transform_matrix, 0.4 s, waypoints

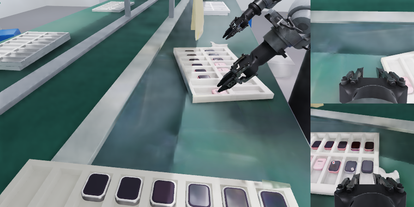R 310 -342 89, 65 31 -70, 38 -92 -5, 35. L 349 227 97, 66 3 -75, 5 -100 0, 34. Camera 408 864 425, 19 -82 -54, -98 -22 -1
right matrix: 0.660 0.384 0.645 0.310 0.234 -0.922 0.310 -0.342 0.714 -0.053 -0.699 0.089; gripper: 0.035
left matrix: 0.750 0.050 0.659 0.349 0.041 -0.999 0.030 0.227 0.660 0.005 -0.751 0.097; gripper: 0.034

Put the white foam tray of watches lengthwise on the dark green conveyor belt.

right matrix: 0.622 0.351 0.700 0.312 0.210 -0.936 0.282 -0.320 0.755 -0.028 -0.656 0.069; gripper: 0.034
left matrix: 0.754 0.163 0.636 0.358 0.125 -0.987 0.105 0.190 0.644 0.000 -0.765 0.073
